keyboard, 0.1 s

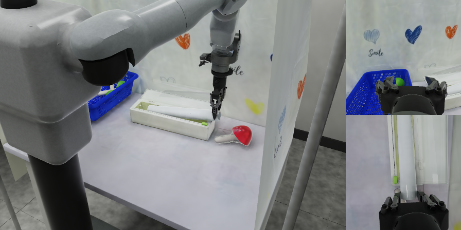R 169 737 1106, -3 100 -6, 38 6 92, 43. L -320 619 1218, 59 25 77, 79 0 -61, 89. Camera 840, 0 56 83, 100 0 0

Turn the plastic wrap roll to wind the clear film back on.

R> a2 s4 k1 j1 x43
